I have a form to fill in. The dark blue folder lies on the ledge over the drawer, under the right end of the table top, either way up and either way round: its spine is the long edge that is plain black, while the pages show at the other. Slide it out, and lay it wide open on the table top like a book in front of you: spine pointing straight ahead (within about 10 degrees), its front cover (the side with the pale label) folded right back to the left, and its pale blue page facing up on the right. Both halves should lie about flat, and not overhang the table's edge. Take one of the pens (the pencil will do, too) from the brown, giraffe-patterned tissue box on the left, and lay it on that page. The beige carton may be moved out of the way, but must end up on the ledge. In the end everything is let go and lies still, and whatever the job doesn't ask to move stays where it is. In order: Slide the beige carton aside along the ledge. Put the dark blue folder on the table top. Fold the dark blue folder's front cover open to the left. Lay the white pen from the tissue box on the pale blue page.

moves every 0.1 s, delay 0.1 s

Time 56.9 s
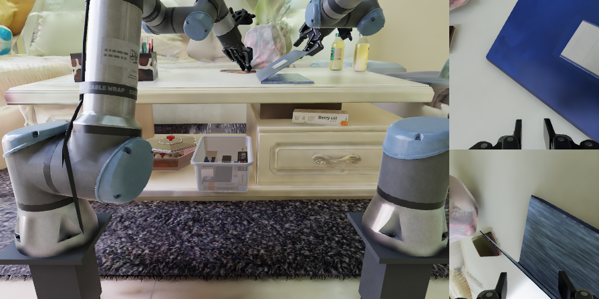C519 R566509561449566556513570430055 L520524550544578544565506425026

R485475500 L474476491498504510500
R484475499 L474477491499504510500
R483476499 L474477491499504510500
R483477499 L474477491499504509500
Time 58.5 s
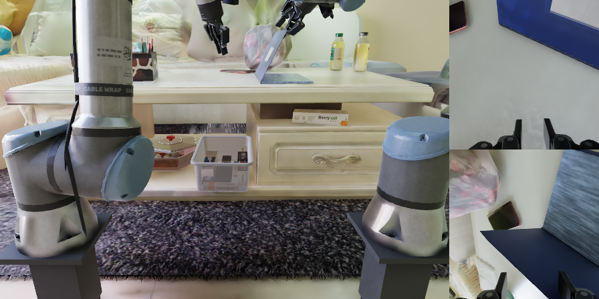C519 R548491560449566556513570430055 L498509542524591533551518416026

R482489499 L485497495499503506500
R481492499 L485497495499503506500
R478493500 L485496495499503506500
R477495500 L484496495499502506500
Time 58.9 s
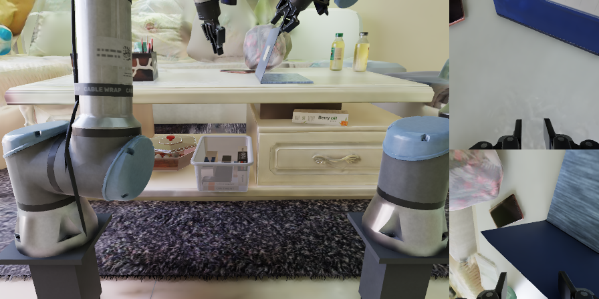C519 R544489560449566556513570430055 L495509541520593532548519414026

R476496500 L483496495499502507500
R475497501 L483497495499503507500
R475497501 L483497494499503507500
R478497501 L485497495500503506500
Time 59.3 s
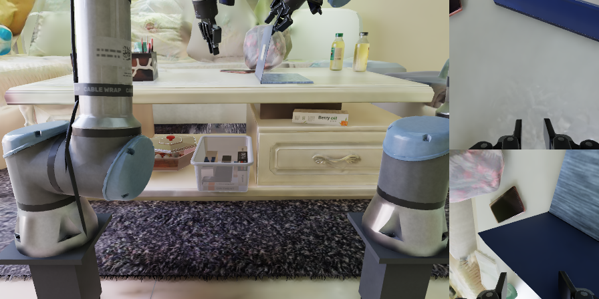C519 R538489560449566556513570430055 L491509539516594530545520413026

R478499501 L485497495500503506500
R478502501 L485497495500502506500
R478504501 L485497495499502506500
R478506501 L484498494499502506500
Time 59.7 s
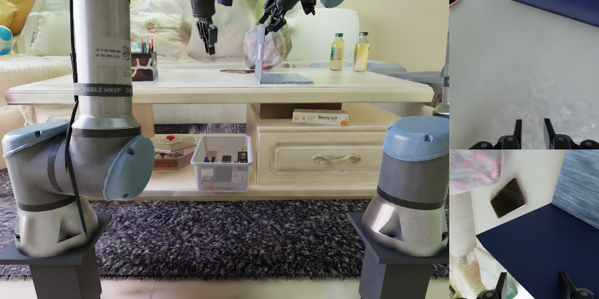C519 R533489560449566556513570430055 L488509538512595529542522412026

R477507501 L484498494499503506500
R477508500 L484497495499503506500
R477509500 L484496495499503506500
R481508500 L486497496499502505500
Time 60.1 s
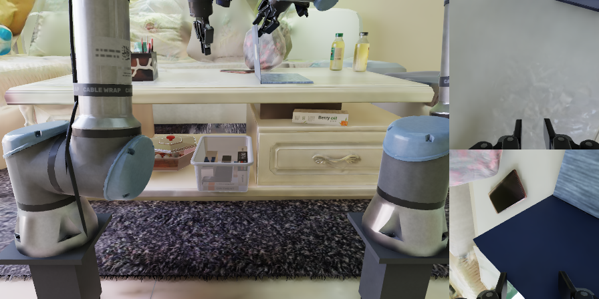C519 R527491560449565556513570430055 L484509537508596527539522410026

R482510500 L487496496499502505500
R483512500 L488497496500502505500
R483514500 L488497496500502505500
R483515500 L487497496500502505500
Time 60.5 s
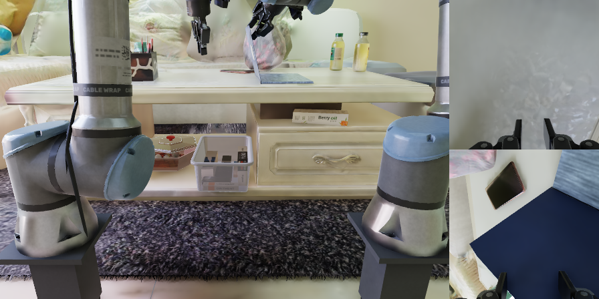C519 R522494560449565556513570430055 L481509535503596526535523409026

R483516500 L487497496499502505500
R483517500 L487498495499502505500
R483517501 L487498495499502505500
R484515501 L488497496499502505500
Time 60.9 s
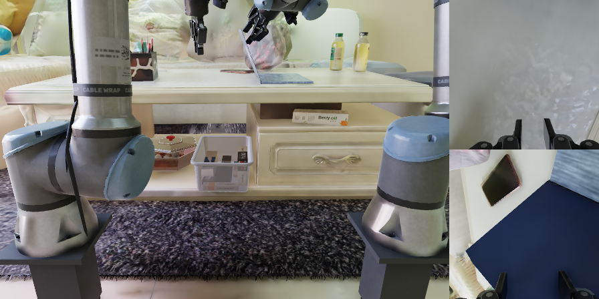C519 R519497560449565556513570430055 L478509534500597525533524409026

R485516501 L488497496500502505500
R487518500 L489497497500502504500
R487519500 L489497497500502504500
R488521500 L489498496499502504500
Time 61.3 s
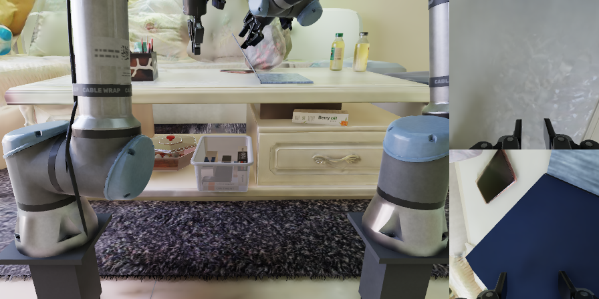C519 R515501560449565556513570430055 L476509533497597525531524408026

R488521500 L489499496499502504500
R488521500 L488499496499502505500
R488521500 L488498496499502505500
R489520500 L489498496500502504500
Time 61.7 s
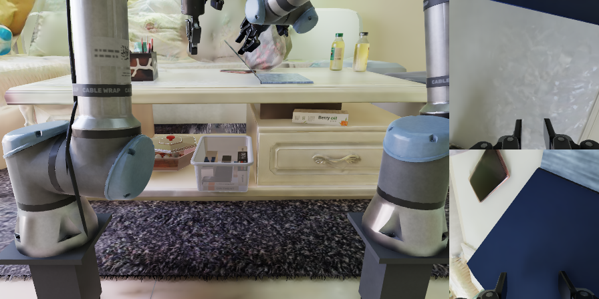C519 R512506560449565556513570430055 L473509533494597524528524407026

R491520500 L490498496500502504500
R492521500 L490498496500501504500
R493522500 L490498496499501504500
R493523500 L490498496499501504500
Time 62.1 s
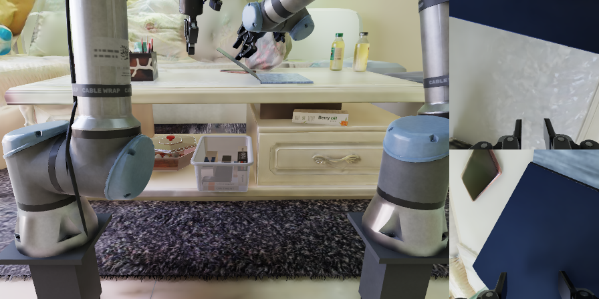C519 R510511560449565556513570430055 L471509532491597523526525407026

R494524500 L490498496499502504500
R494524500 L490498497500502504500
R496519500 L492498497500501503500
R497519500 L492498497500501503500
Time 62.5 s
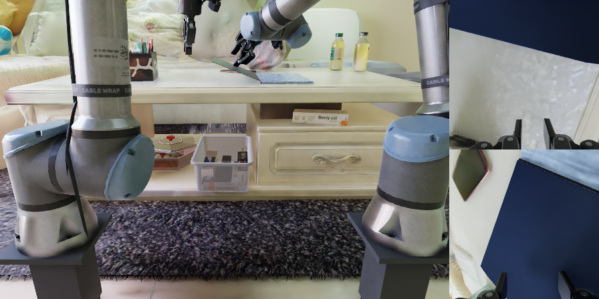C519 R508517560449565556513570430055 L469509531488597522524525406026

R497519500 L491499497500501503500
R498521500 L491498497499502503500
R498518500 L492498497499501503500
R501506500 L492494497498504509500
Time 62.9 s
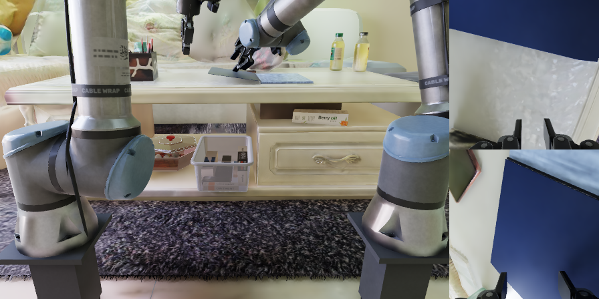C519 R507522560449565556513570430055 L467509530486597522522525406026

R503494500 L493490498497507515500
R522479494 L492478498496509520500
R540467488 L490469497495511524500
R556456483 L489460497495512526500
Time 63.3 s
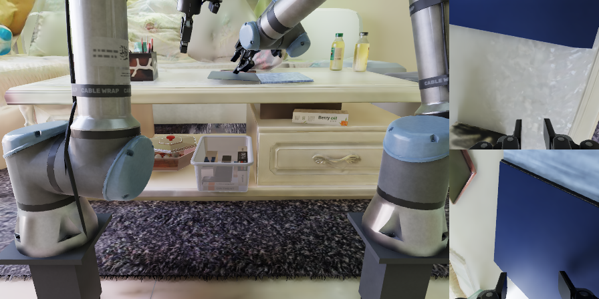C519 R509522560449565556513570430055 L465506529477595520515524404026

R566452479 L488454496494512527500
R571450476 L487451496494512527500
R555461481 L490462497496509520500
R557461480 L490461497496510520500
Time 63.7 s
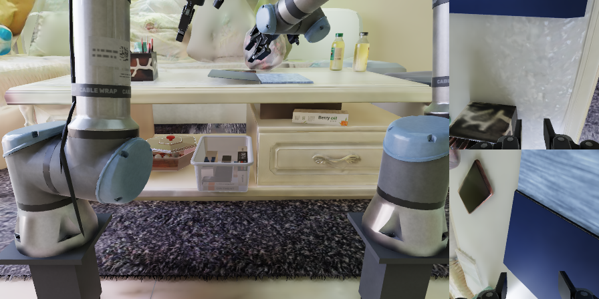C519 R525509555449565556513570430055 L462495528457588519499520402026

R558460480 L490460497496510521500
R565456478 L489456497495511523500
R570453476 L488453497495512525500
R573450475 L487450497494512527500
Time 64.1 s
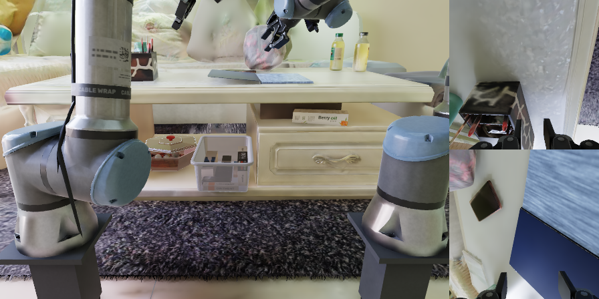C519 R537501551449565556513570430055 L460487528446582519489516402026

R556461481 L490461497496509521500
R556459481 L491461497497507516500
R558458480 L491460497498505511500
R546466484 L493469498499503506500
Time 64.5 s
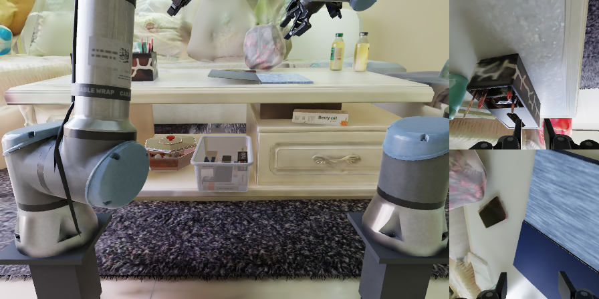C519 R554491546449566556513570430055 L457476527432571521478508403026

R533474488 L495477499499502504500
R519484492 L497486499
R510490496 L498492500
R504494498 L499496500
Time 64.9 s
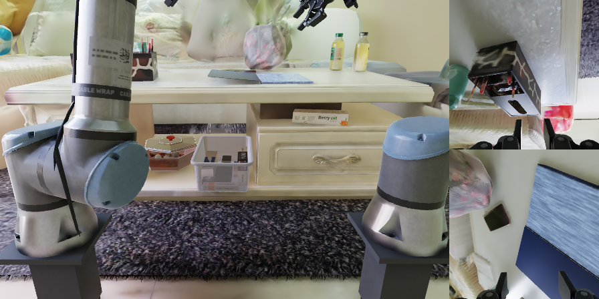C519 R562485543449566556513570430055 L456471526431569521477507403026

R500498500 L500497500
R497501501
R496502502
R496503502
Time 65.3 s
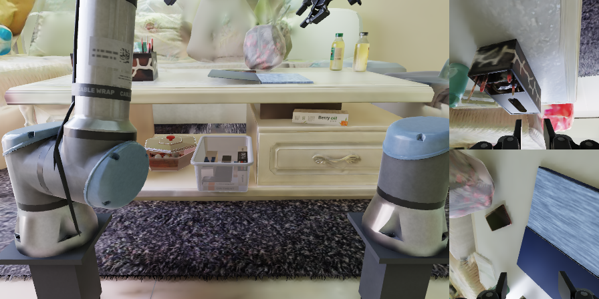C519 R564483543449565556513570430055 L455470526430568522476506403026

R497503502
R498503501
R499503501
R500502500
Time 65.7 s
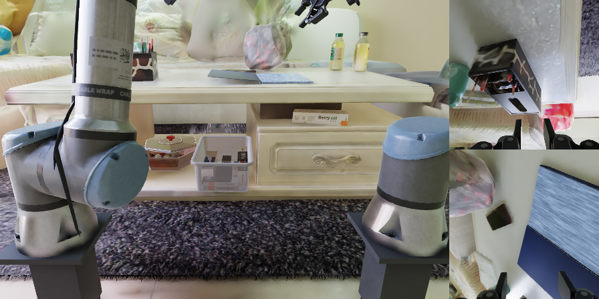C519 R563484543449565556513570430055 L455470526430568522476506403026

hold
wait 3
L497504503
L490513511
L479526521
